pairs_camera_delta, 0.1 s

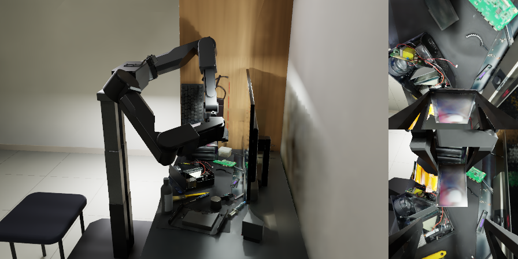R 91 53 1753, -3 47 88, 100 -1 4, 83. L 84 49 1876, 0 99 17, 100 -1 5, 60. Camera 884, 0 -94 -34

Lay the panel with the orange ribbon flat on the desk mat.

R: position x=-1 y=+6 z=+11 rotation rx=+0.0 ry=+0.3 rz=+0.6 grip=-1 | L: position x=+0 y=+0 z=+0 grip=-10
